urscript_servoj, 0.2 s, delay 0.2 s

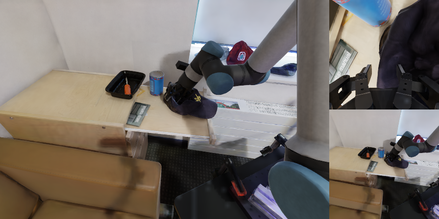R joints -193 -54 123 -172 -67 -2, 584 103 15, 31 34 -89, -8 -92 -38, 46. Camera 59 418 476, 67 -35 -66, -42 -90 5
servoj([-3.3692, -0.9460, 2.1404, -3.0077, -1.1608, -0.0304])
rq_move(117)

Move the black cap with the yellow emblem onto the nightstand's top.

servoj([-3.3573, -0.9152, 2.1224, -3.0237, -1.1697, -0.0195])
rq_move(237)
